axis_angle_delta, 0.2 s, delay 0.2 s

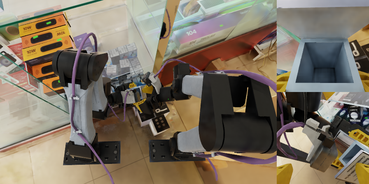R 206 -32 518, 7 86 -50, 84 -33 -44, 85. L 260 -9 424, 37 -81 -45, -90 -18 -40, 57. Camera 8 -5 1116, 35 -2 -94, -3 -100 1

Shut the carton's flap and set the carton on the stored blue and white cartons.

right position: -0.1 1.9 -2.1; rotation: 0.19 0.98 -0.02 1.0; gripper: 8.6
left position: 0.0 0.0 0.0; gripper: 5.4
